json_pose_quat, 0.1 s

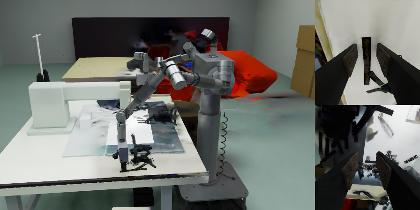R 381 -314 171, -1 0 -100, 99 15 -1, 30. L 556 482 13, -1 0 -100, 10 -99 0, 34. Camera 504 1777 839, -9 -93 -34, -99 10 0
{"right": {"position": [0.381, -0.314, 0.171], "rotation": [0.002, -0.652, -0.759, 0.002], "gripper": 0.030}, "left": {"position": [0.556, 0.482, 0.013], "rotation": [0.002, 0.999, 0.052, -0.003], "gripper": 0.034}}

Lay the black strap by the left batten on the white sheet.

{"left": {"position": [0.555, 0.482, 0.010], "rotation": [0.002, 0.999, 0.053, -0.003]}}
